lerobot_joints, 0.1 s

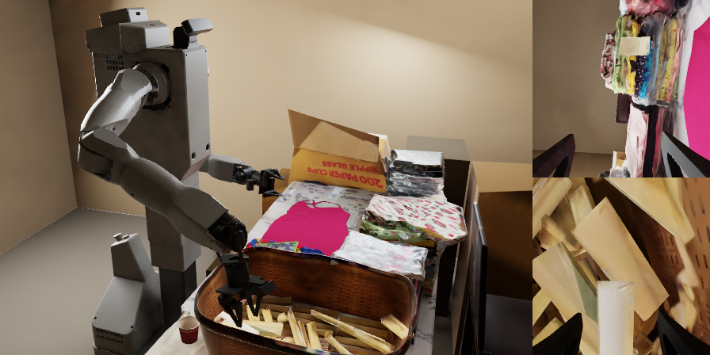R joints -56 -70 74 62 -108 -53 -19, 619 -675 211, 24 -9 -97, -36 -93 0, 58. L joints -36 9 -1 -118 -80 -19 -6, 407 171 222, 93 -38 -2, -6 -9 -99, 67. Camera 1041 -1637 961, -34 88 -34, 93 36 0
{"right_j1.pos": -56.0, "right_j2.pos": -70.1, "right_j3.pos": 74.4, "right_j4.pos": 61.9, "right_j5.pos": -108.1, "right_j6.pos": -53.3, "right_j7.pos": -19.4, "right_grip.pos": 64, "left_j1.pos": -35.9, "left_j2.pos": 9.0, "left_j3.pos": -0.6, "left_j4.pos": -117.7, "left_j5.pos": -79.8, "left_j6.pos": -18.7, "left_j7.pos": -6.3, "left_grip.pos": 75}

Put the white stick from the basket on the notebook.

{"right_j1.pos": -55.7, "right_j2.pos": -69.8, "right_j3.pos": 74.7, "right_j4.pos": 61.8, "right_j5.pos": -107.8, "right_j6.pos": -52.2, "right_j7.pos": -19.3, "right_grip.pos": 65, "left_j1.pos": -35.7, "left_j2.pos": 9.0, "left_j3.pos": -0.5, "left_j4.pos": -117.7, "left_j5.pos": -79.7, "left_j6.pos": -18.7, "left_j7.pos": -6.3, "left_grip.pos": 76}
